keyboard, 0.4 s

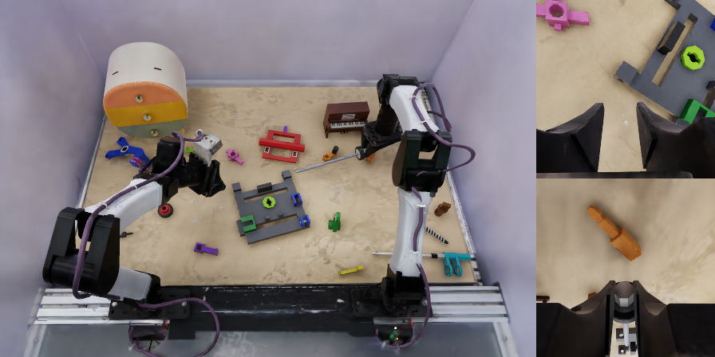R 311 917 609, 5 100 -8, 30 -9 -95, 18. L -139 880 479, 62 62 48, 73 -24 -64, 34. Camera 966, 0 87 49, 100 0 0

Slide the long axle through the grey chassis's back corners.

R> a1 f10 x18 L> d59 f26 s6 i12 e19 l8
